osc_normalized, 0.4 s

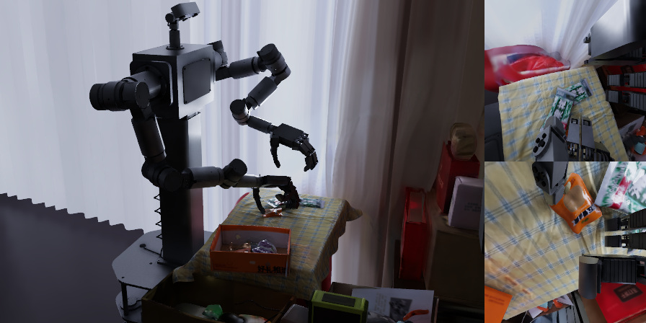R 397 36 31, 16 -16 -97, -87 -50 -6, 92, tips -59 -42 149, -87 -146 147, -63 -166 144, -6 -90 64. L 416 183 169, -10 -2 -99, 97 24 -10, 97, tips -59 61 142, -81 169 130, -59 195 128, -11 105 32. Camera 907 -1738 897, -32 88 -34, 94 35 0

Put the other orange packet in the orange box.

[-0.005, -0.002, -0.004, -0.006, 0.006, 0.003, -0.44, 0.000, 0.000, 0.000, 0.000, 0.000, 0.000, 0.000, 0.000, 0.000, 0.000, 0.000, 0.000, 0.000, 0.000, 0.000, 0.000, 0.000, 0.000, -0.53, 0.000, 0.000, 0.000, 0.000, 0.000, 0.000, 0.000, 0.000, 0.000, 0.000, 0.000, 0.000]
